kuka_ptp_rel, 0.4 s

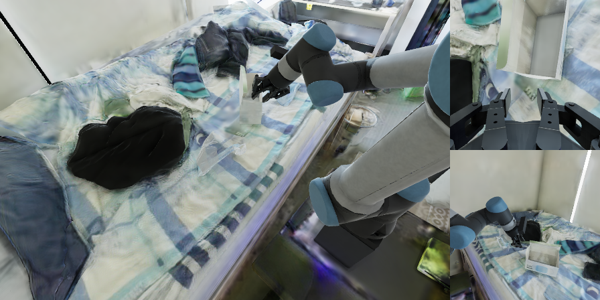R joints -214 -102 138 -151 -69 16, 473 -48 248, 53 7 -84, -58 -70 -42, 36. Camera 70 503 747, 48 -44 -76, -70 -71 -4

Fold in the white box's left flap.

PTP_REL {A1 -1.62, A2 5.09, A3 -5.14, A4 11.53, A5 4.06, A6 -0.45}
GRIP(0.0)
